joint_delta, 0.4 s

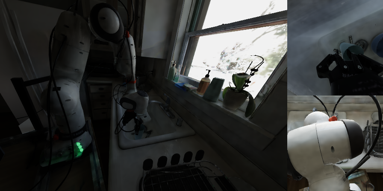R joints -3 19 -1 -155 39 174 -2, 373 -61 -63, 3 7 -100, 65 76 7, 40. Camera 61 -490 498, 56 72 -42, 82 -57 11

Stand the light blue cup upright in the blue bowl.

R460526539517529524466460
